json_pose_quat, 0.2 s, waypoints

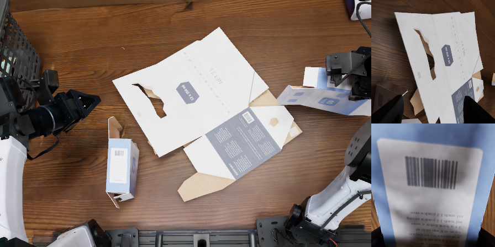R 319 -414 154, 3 7 -100, 98 -22 2, 61. L 316 225 199, 51 -55 -66, 9 -73 68, 51. Camera 9 -30 870, 33 4 -94, -7 -99 -7
{"right": {"position": [0.319, -0.414, 0.154], "rotation": [0.018, -0.780, -0.624, -0.035], "gripper": 0.061}, "left": {"position": [0.316, 0.225, 0.199], "rotation": [0.341, 0.900, 0.140, 0.232], "gripper": 0.051}}

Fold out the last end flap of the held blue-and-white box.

{"right": {"position": [0.317, -0.463, 0.138], "rotation": [0.002, -0.818, -0.575, -0.001], "gripper": 0.058}, "left": {"position": [0.321, 0.274, 0.198], "rotation": [0.268, 0.918, 0.132, 0.261], "gripper": 0.050}}
